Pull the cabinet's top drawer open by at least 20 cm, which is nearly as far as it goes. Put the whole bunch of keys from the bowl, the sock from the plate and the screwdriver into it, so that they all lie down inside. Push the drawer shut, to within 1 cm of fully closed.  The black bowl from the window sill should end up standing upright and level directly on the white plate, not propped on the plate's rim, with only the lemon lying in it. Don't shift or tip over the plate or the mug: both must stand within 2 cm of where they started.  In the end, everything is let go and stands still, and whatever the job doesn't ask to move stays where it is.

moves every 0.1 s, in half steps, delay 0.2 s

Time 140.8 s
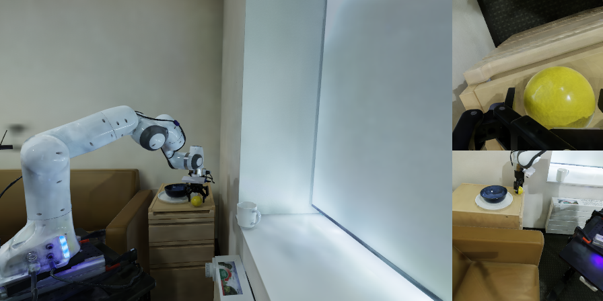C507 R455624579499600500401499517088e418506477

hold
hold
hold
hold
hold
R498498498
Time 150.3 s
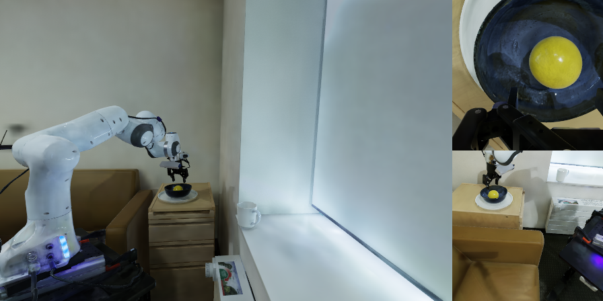C507 R421596617507597523406498534083e398502489

R471390401489504506500
R471418415489504506500
R472446430491504506500
R474476444491504506500
R473496457493502507500
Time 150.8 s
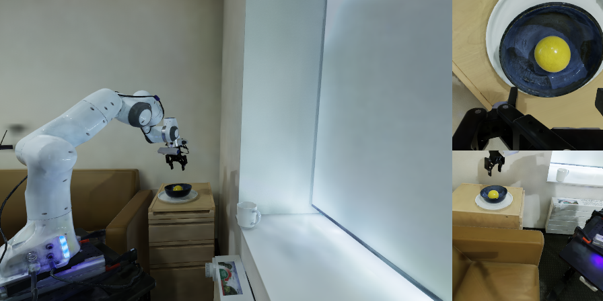C507 R421577609507597522406499534083e399484481

R474502465493502507500
R477500471495504507500
R482494476495504505500
R489492482
R494492489
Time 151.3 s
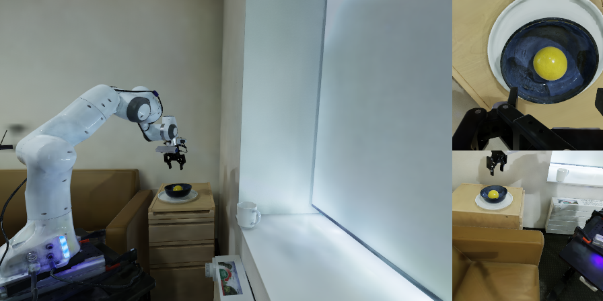C507 R418577604505598519406498535083e399480478

R497496495
hold
R501504504
R501504504
R503504507
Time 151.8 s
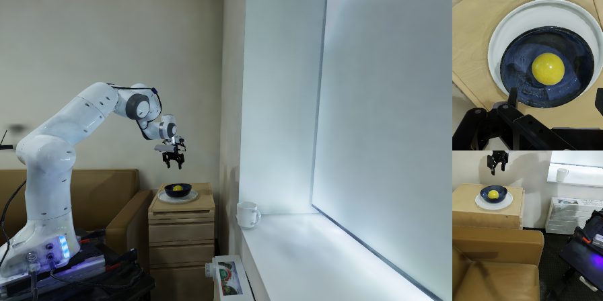C507 R417576603505598518406498535083e398478477

R501504506
R501502506
R501502506
R501502506
R501502506
R501502506
R503502507
R503502507
R501500504
R499500504
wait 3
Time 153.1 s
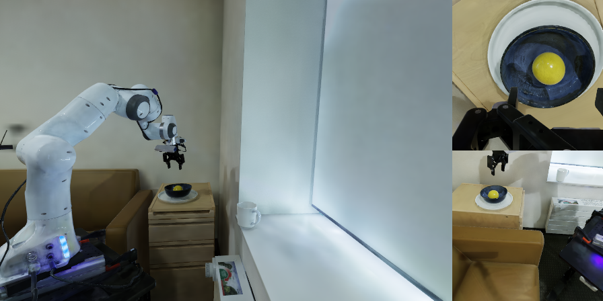C507 R417577603504598518407498536083e398479478

hold
hold
hold
hold
hold
